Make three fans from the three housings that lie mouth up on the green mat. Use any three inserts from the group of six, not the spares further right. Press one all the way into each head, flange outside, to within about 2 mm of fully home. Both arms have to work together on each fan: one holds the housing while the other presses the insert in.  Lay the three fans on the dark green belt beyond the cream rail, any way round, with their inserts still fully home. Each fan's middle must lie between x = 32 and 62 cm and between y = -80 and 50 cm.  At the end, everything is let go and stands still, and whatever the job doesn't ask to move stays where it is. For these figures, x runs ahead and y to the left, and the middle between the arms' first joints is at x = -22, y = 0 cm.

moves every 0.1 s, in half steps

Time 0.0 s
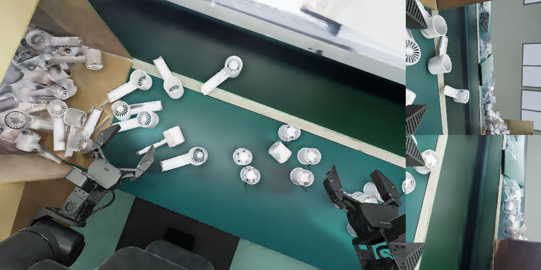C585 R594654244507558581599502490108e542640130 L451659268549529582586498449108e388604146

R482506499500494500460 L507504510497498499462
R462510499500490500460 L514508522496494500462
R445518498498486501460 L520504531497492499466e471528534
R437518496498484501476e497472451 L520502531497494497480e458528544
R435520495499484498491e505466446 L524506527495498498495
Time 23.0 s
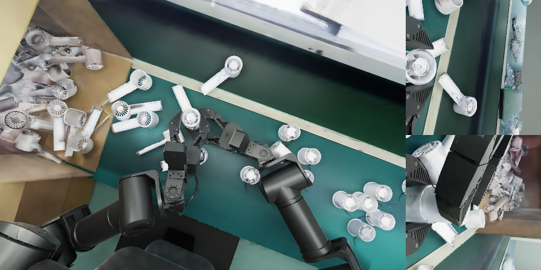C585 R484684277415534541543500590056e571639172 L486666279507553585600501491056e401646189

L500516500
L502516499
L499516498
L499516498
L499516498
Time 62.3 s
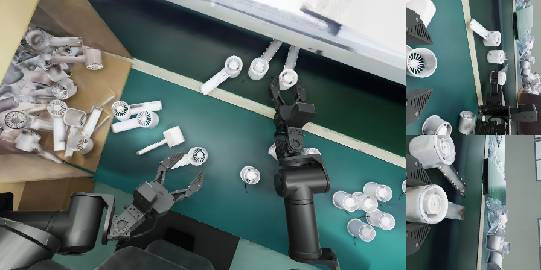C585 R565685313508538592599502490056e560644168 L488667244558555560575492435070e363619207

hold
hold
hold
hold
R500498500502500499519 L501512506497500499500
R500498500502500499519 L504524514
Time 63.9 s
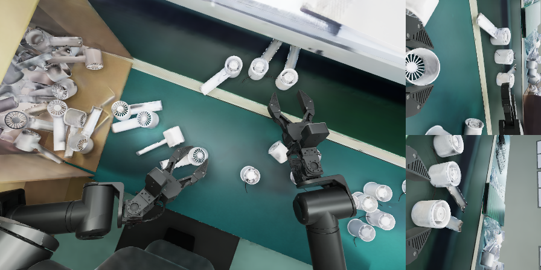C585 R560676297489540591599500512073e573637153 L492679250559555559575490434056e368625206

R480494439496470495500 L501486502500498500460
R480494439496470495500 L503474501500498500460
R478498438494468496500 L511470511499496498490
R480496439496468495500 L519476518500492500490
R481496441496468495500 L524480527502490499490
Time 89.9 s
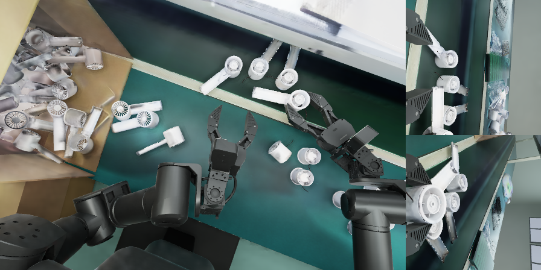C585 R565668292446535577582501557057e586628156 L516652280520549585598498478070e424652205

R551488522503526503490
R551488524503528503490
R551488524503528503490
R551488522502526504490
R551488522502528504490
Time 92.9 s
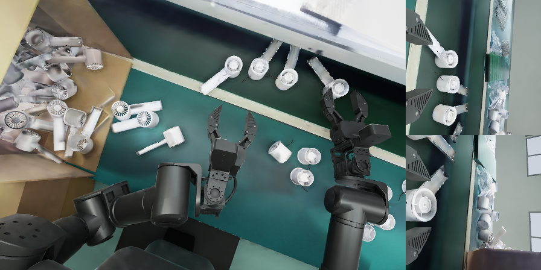C585 R604676300508533594599502490073e571639158 L516652280520549585598498478070e424652205

R500476489
R502484490
R501486493
R501488493
R502488495
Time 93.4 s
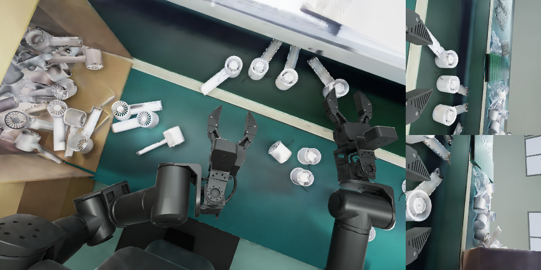C585 R604671299508533594599502490073e572638155 L516652280520549585598498478070e424652205

R502490495
R500488496
R500490496
R501496497
R503500497
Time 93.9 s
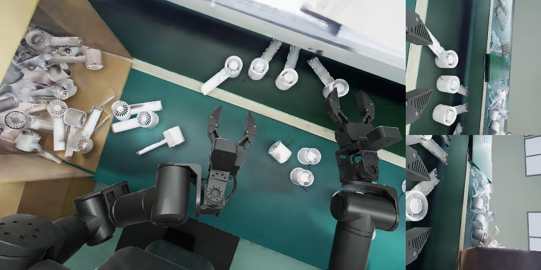C585 R604669299508533594599502490073e573638154 L516652280520549585598498478070e424652205

R503502497
R503502497
hold
hold
hold
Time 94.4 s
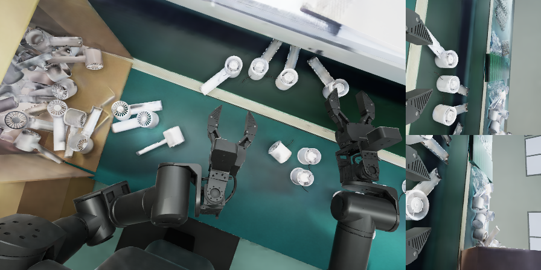C585 R604669298509533594599502490073e573637154 L516652280520549585598498478070e424652205

hold
hold
hold
hold
hold
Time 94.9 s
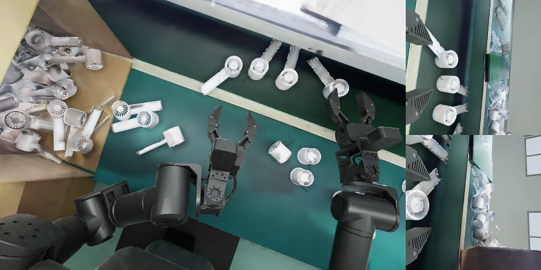C585 R604669298509533594599502490073e573637154 L516652280520549585598498478070e424652205

done
